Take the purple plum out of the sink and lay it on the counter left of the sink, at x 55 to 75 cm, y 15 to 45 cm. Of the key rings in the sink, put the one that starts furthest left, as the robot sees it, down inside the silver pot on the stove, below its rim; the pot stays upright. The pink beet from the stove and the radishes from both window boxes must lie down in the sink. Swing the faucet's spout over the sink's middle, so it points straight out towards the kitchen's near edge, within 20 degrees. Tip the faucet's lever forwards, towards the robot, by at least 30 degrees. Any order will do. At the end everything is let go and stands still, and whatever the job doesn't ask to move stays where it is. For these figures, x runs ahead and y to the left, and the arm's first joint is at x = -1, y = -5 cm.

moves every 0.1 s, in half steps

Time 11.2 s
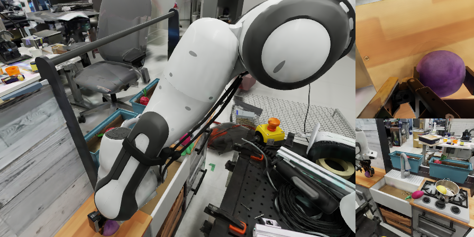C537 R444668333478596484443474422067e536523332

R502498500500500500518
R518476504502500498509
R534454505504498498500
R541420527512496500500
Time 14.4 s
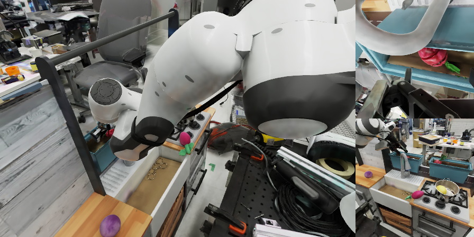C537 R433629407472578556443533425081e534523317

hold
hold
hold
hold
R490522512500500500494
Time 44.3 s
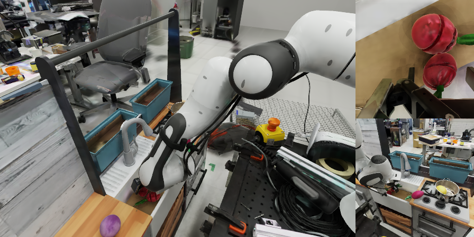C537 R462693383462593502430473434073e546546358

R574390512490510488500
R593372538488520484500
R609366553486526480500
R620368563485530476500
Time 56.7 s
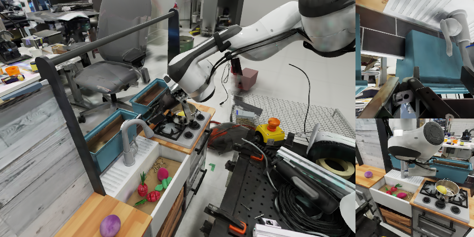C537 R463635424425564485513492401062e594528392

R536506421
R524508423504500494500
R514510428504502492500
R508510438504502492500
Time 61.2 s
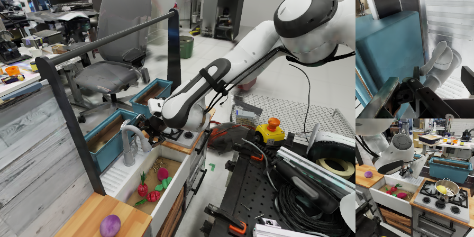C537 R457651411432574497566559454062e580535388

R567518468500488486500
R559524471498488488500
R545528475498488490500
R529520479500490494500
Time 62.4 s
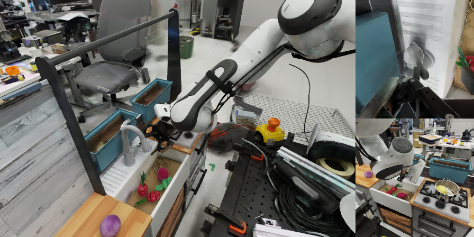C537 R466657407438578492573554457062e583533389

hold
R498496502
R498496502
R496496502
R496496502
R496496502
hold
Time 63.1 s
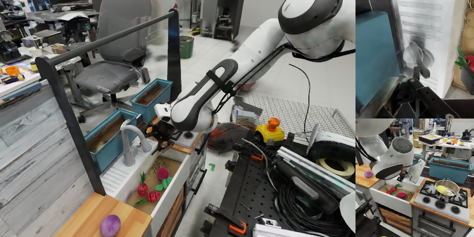C537 R466657407438578492573554458062e583533389

hold
hold
hold
R514478492498500500529
R530456483496500498529
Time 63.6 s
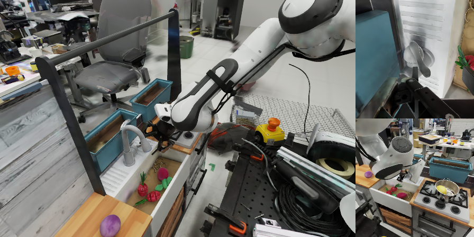C537 R466656407438578492573554458065e583533389

R548426485496500498526
R560404493494502496517
R564396500496502498507
R562398502
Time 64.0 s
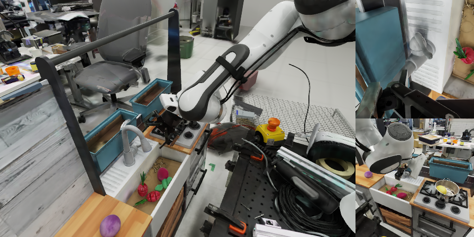C537 R472644407437577492573554458091e590522390

R544424505498500498500
R526448509500500500500
R512472504
R502486500
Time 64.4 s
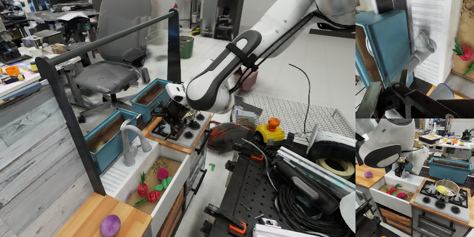C537 R476636409437577493572555459090e595514389

R500494498
R498494498
R498494500
R498494502
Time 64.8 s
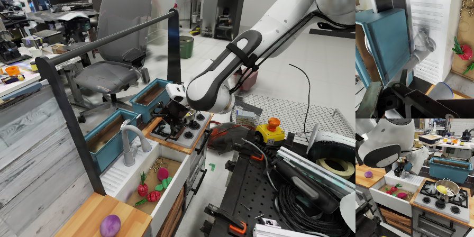C537 R476636408437577493572555459090e595514389

R498494502
R498496502
hold
hold
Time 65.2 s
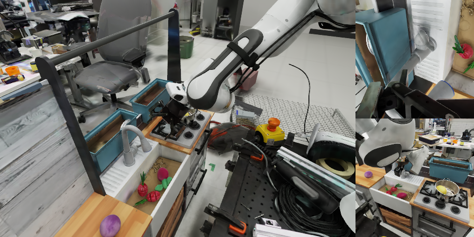C537 R477635408437577492572555458090e596514390

hold
hold
hold
hold
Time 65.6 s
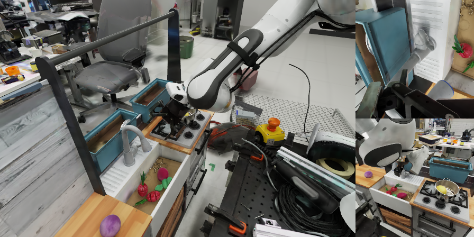C537 R477635408437577492573554458090e596514390

hold
hold
hold
hold
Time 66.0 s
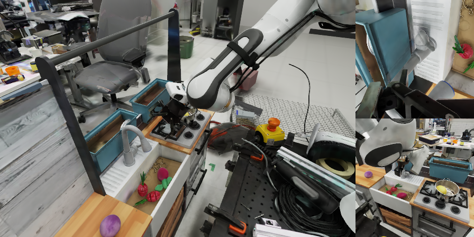C537 R476635409437577492572554458090e596514390

hold
hold
hold
hold
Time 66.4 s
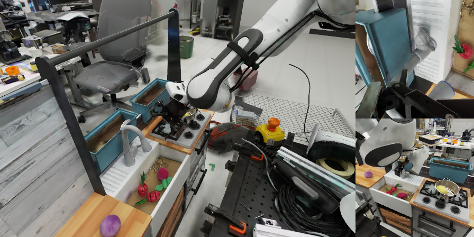C537 R476635409437577492573554458090e596514390

done
